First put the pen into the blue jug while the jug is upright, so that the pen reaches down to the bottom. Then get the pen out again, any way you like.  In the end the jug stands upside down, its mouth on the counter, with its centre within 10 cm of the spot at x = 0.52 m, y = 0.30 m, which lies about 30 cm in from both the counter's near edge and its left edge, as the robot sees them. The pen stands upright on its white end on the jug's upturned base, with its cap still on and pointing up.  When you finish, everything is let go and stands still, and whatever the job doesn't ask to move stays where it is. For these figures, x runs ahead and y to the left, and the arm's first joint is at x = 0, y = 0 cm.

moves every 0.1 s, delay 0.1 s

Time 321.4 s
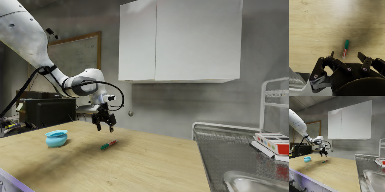C501 R444561392515597519408507539088e378448290

R506507515509505501500
R505507513507505501500
R504506512507504501500
R504505511506503501500
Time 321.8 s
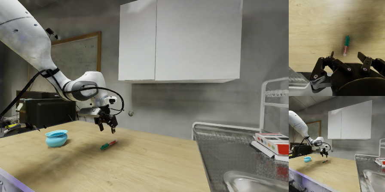C501 R446563396516596525410504543088e379448292

R504505511506503501500
R503504510506502501500
R502503508505501501500
R500502506503500500500
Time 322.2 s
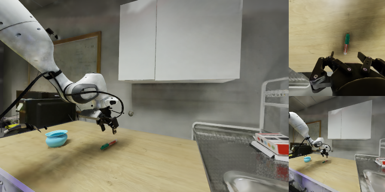C501 R447565398516595528411501546088e380448294

R500501504
R500500504
R500499503
R500500503
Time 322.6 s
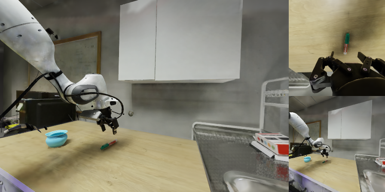C501 R447565398516594529411501546088e380448294

R499500502
hold
hold
hold
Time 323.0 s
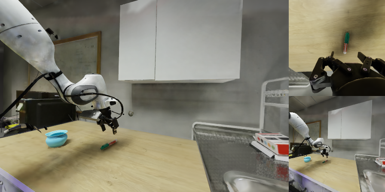C501 R447565399516594530411501546088e380448294

hold
hold
R495514498502499499460
R490526497504499498460
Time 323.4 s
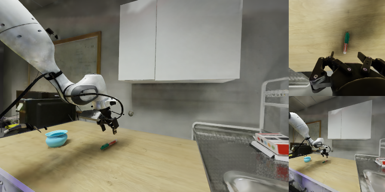C501 R447565399516594531411500546085e381449295

R487534495505498498460
R488536495504498498468
R491531496504498498478
R494524498503499498489
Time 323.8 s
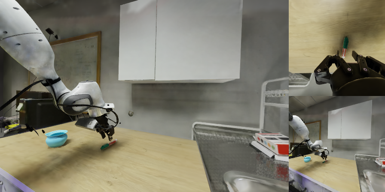C501 R443575397518592536410500544044e382449298

R495519499
R497512500
R498510501
R499508502
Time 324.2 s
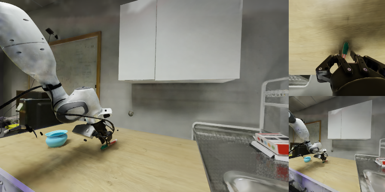C501 R442580397518591537410500544042e383450302

R500509503
R500510504
R499510505
R499508506
